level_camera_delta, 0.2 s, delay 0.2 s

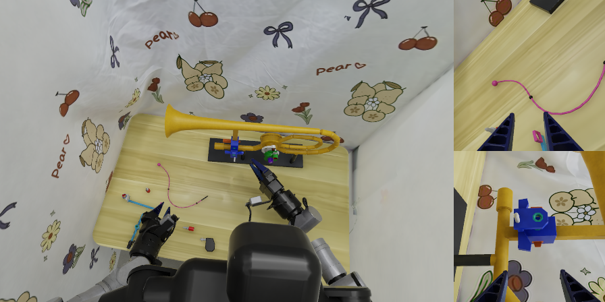R 111 1124 457, -65 0 76, 0 -100 0, 49. L -213 1192 309, 23 42 88, 69 56 -46, 29. Camera 1292, 1 91 41, 100 -1 0

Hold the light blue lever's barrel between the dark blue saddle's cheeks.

R500500500500500500499 L461516459484488488501
